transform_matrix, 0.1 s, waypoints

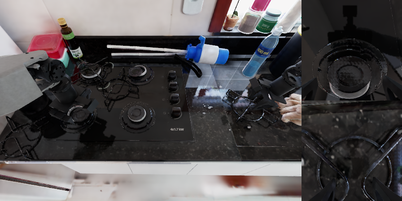R 519 -372 25, 2 34 -94, 100 -6 0, 51. L 453 330 62, -1 0 -100, -93 37 1, 89. Base. Head 0 54. Camera 160 59 538, 59 0 -81, 0 -100 0
right matrix: 0.059 0.998 0.017 0.519 0.940 -0.061 0.336 -0.372 0.337 -0.004 -0.942 0.025; gripper: 0.051
left matrix: -0.373 -0.928 -0.013 0.453 -0.928 0.373 -0.003 0.330 0.007 0.011 -1.000 0.062; gripper: 0.089
base: 0.000 0.000 0.000
head: 0.000 0.947

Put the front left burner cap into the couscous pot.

right matrix: 0.072 0.997 0.022 0.519 0.939 -0.075 0.335 -0.372 0.335 -0.004 -0.942 0.025; gripper: 0.052
left matrix: -0.364 -0.931 0.000 0.454 -0.931 0.364 0.000 0.329 0.000 0.000 -1.000 0.056; gripper: 0.090
